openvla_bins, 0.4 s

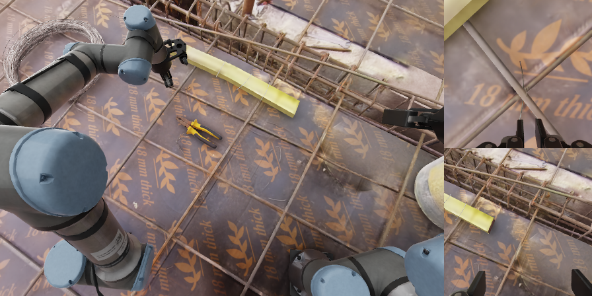R 375 -65 478, 7 -21 97, 100 7 -6, 88. L -200 -250 909, 5 28 96, 36 89 -28, 16. Camera 877, -3 -29 -96

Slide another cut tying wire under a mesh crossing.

128 128 128 128 128 128 255 135 127 128 128 128 127 47
